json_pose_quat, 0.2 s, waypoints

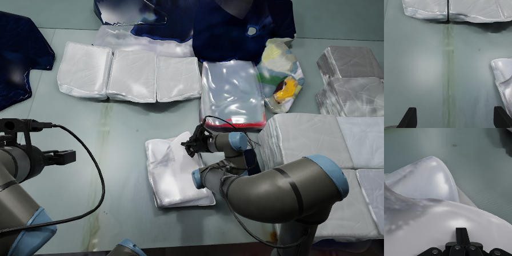R 566 -66 46, 29 65 -71, 91 -41 0, 0. L 379 313 435, 48 0 -88, 0 -100 1, 87. Camera 142 7 1051, 45 -10 -89, -5 -99 9
{"right": {"position": [0.566, -0.066, 0.046], "rotation": [0.210, -0.775, -0.503, -0.321], "gripper": 0.000}, "left": {"position": [0.379, 0.313, 0.435], "rotation": [0.002, 0.969, 0.003, 0.246], "gripper": 0.087}}

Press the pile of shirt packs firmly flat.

{"right": {"position": [0.565, -0.066, 0.042], "rotation": [0.210, -0.775, -0.503, -0.319]}}
